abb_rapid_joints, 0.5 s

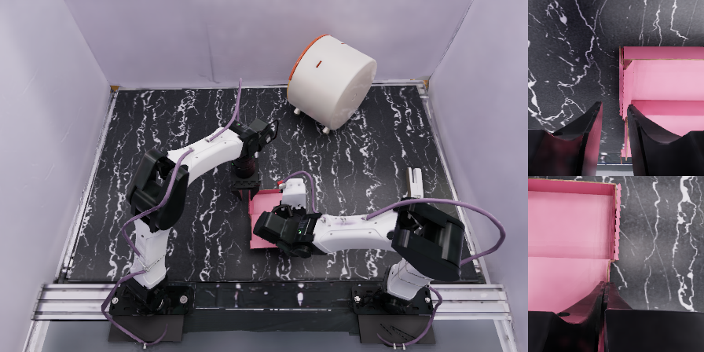R joints 70 91 45 -20 49 53, 211 -55 58, 80 -1 -59, 6 -99 9, 2. L joints -37 117 91 -62 -3 -38, 284 73 59, 8 1 -100, 3 -100 -1, 25. Camera -194 11 966, 51 1 -86, 0 -100 -1
T_ROB_R: MoveAbsJ [69.6,91.4,45.5,-20.2,48.8,53.1], vmax, fine, tool0;
T_ROB_R: g_MoveTo 1.5;
T_ROB_L: MoveAbsJ [-37.4,117.3,90.9,-61.5,-3.1,-38.4], vmax, fine, tool0;
T_ROB_L: g_MoveTo 24.6;

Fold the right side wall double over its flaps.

T_ROB_R: g_MoveTo 0.2;
T_ROB_L: MoveAbsJ [-35.4,120.5,92.9,-63.4,-0.7,-36.8], vmax, fine, tool0;
T_ROB_L: g_MoveTo 25.2;
